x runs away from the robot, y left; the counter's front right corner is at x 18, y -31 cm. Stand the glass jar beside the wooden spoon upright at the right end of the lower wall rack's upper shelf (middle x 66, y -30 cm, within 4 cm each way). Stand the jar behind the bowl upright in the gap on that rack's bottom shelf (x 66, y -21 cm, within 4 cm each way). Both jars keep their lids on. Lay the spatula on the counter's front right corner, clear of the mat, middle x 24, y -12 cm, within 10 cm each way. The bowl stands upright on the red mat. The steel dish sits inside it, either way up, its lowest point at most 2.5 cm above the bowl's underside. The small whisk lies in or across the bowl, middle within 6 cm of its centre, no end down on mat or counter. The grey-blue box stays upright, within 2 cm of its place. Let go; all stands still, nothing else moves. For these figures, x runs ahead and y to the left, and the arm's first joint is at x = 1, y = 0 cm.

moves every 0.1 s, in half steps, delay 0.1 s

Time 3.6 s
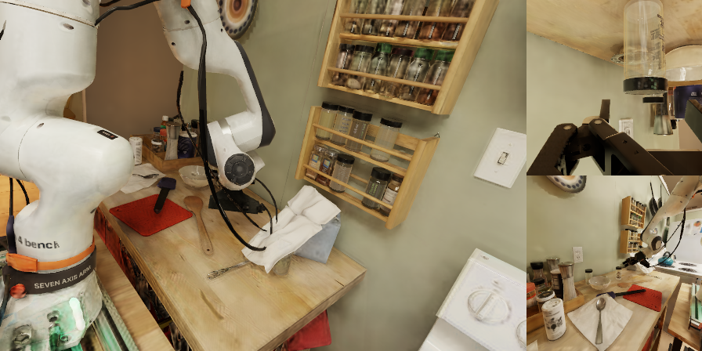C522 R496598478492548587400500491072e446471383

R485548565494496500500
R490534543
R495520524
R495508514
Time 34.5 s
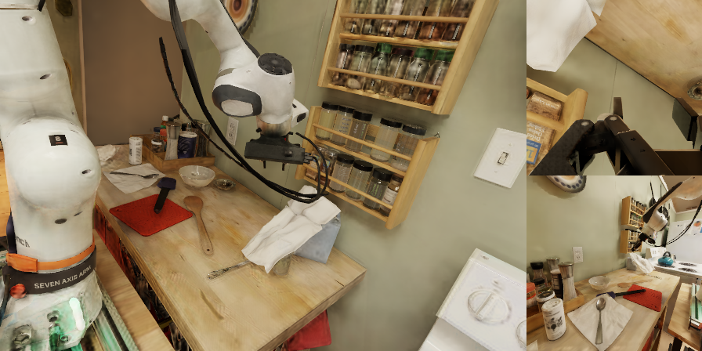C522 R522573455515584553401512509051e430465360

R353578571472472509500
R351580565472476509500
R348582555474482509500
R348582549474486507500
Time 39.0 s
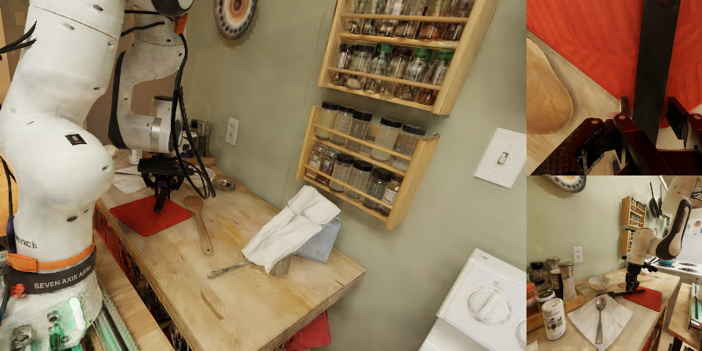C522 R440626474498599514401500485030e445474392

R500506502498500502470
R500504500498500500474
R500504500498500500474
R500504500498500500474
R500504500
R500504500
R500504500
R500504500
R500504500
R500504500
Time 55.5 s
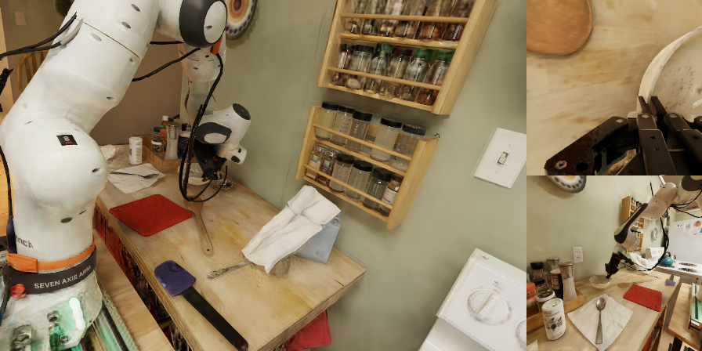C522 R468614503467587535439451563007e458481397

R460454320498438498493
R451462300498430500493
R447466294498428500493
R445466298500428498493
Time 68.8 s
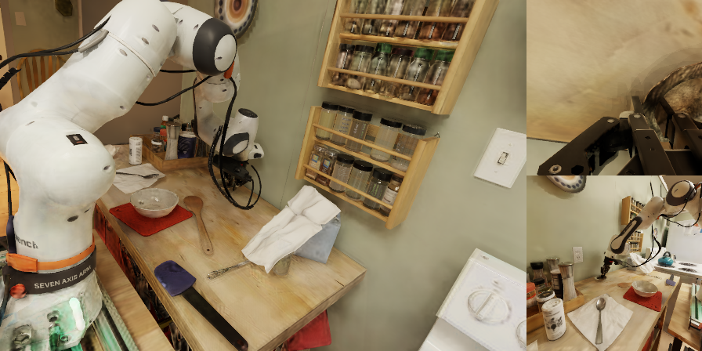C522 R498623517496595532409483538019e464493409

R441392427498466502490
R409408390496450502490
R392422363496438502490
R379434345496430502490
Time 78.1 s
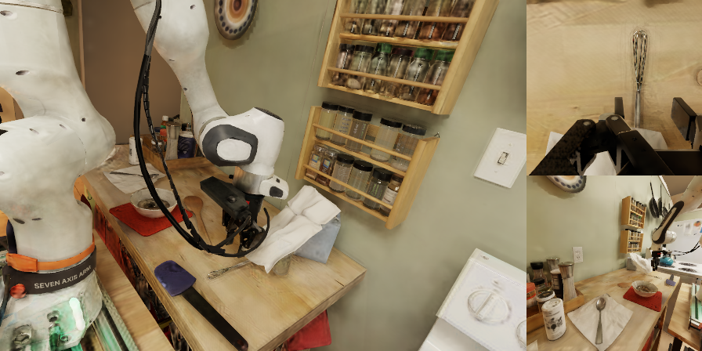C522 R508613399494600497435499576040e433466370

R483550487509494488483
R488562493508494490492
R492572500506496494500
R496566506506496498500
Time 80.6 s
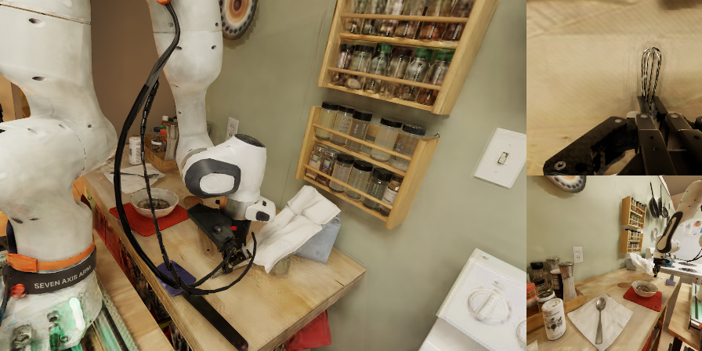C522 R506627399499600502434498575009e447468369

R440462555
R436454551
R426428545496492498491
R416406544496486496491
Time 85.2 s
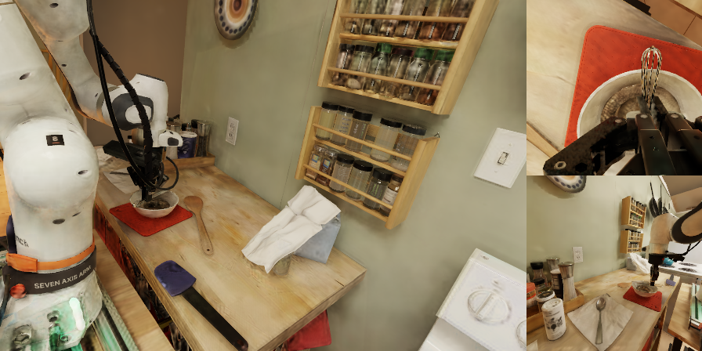C522 R438612442500600500406500534009e404469360

R502508508500502502514
R500506506500502502505
R500502506
R498500506
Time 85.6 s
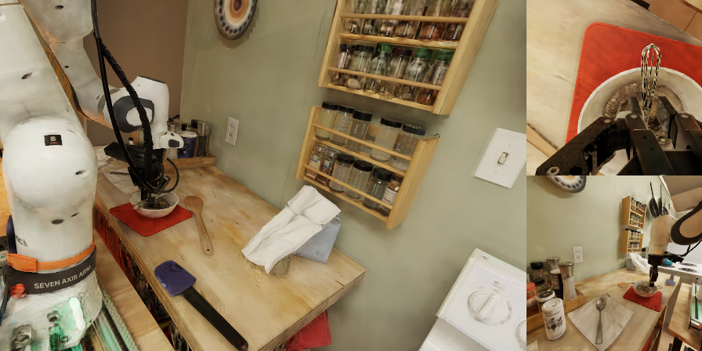C522 R439613442499600501407499536023e406469361

hold
hold
hold
R504498498
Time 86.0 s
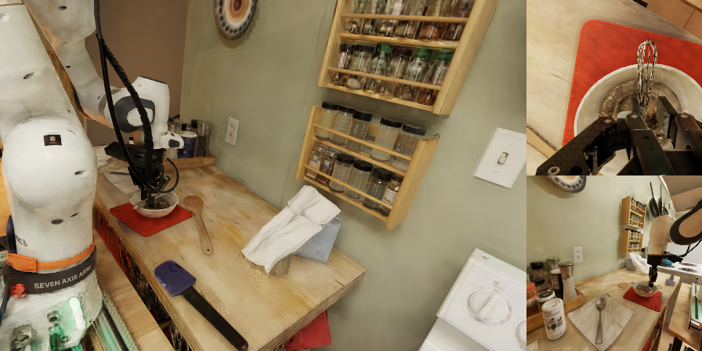C522 R438613443499600501407498535022e406468362

R502498498
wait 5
R502484498
R502468498
R506426508500500500538
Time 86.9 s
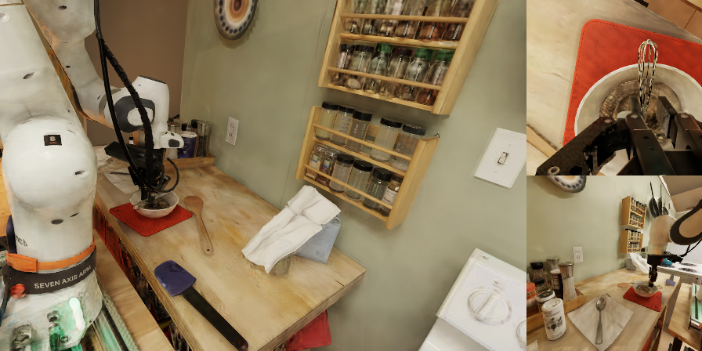C522 R439612443499600500407499535022e405469360

R511386518500500500538
R520358545500498498535
R529344565502496498526
R525370561502496498517
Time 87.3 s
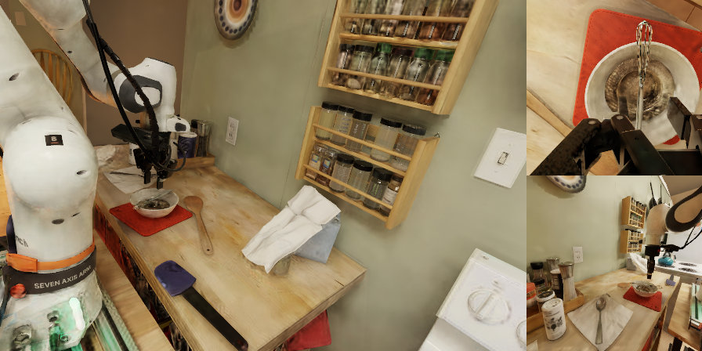C522 R442595449500600500407500536052e399471355

R522402549500498500508
R513446525
R506474510
R500490502
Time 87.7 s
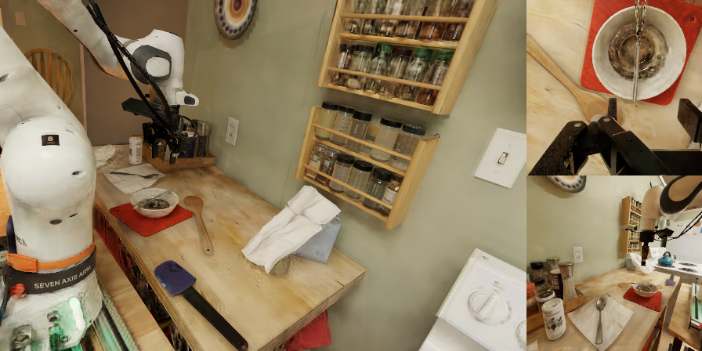C522 R445584456501600501406501535060e397472354

R496496498
R494496498
R494496498
R496496500
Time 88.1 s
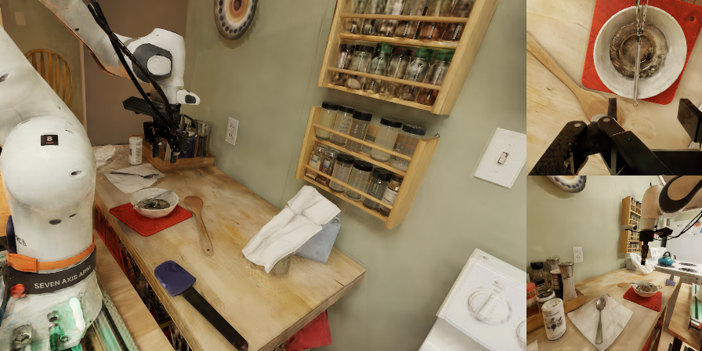C522 R445583455501600500406501535060e397472354

hold
hold
hold
R496502500
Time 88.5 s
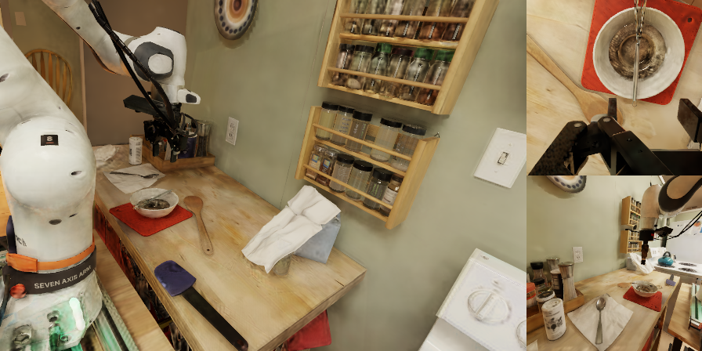C522 R445583455500600500407500536060e397472354

R498502500
hold
hold
hold
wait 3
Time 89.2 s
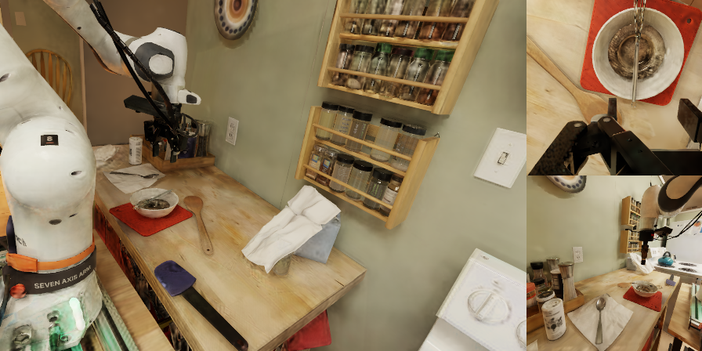C522 R445583455500600500406500535060e397472354

hold
hold
hold
hold
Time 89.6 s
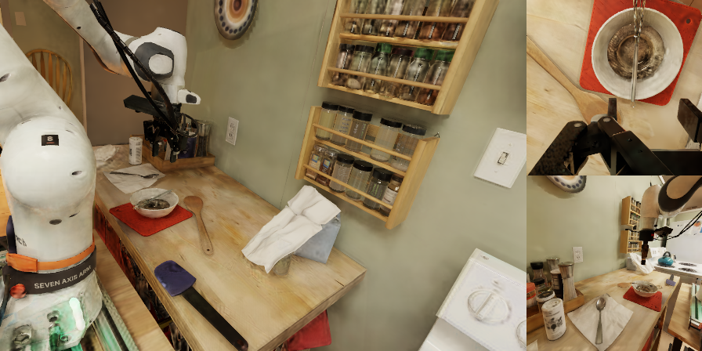C522 R445583455499600500406500535060e397472354

hold
hold
hold
hold
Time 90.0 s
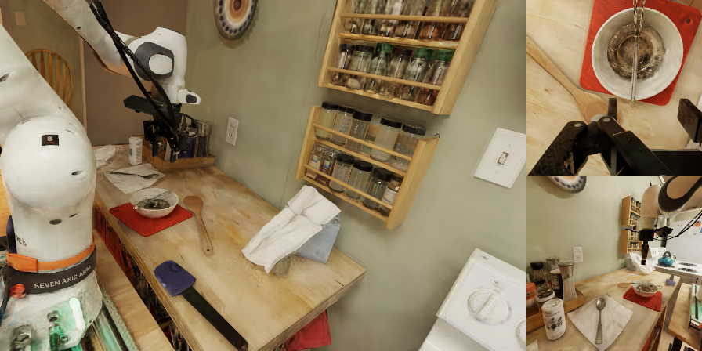C522 R445583455499600500406500535060e397472354

hold
hold
hold
hold
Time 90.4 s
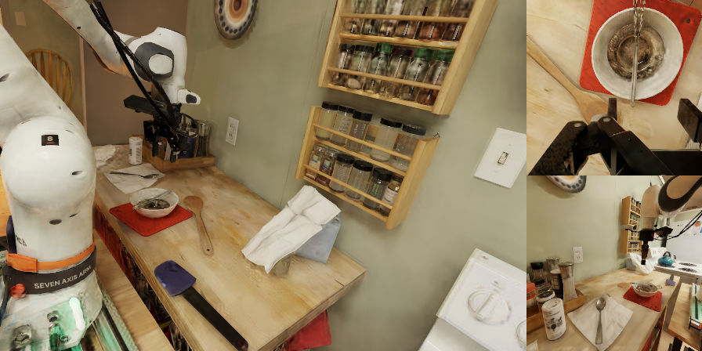C522 R445583455499600500406500535060e397472354

done
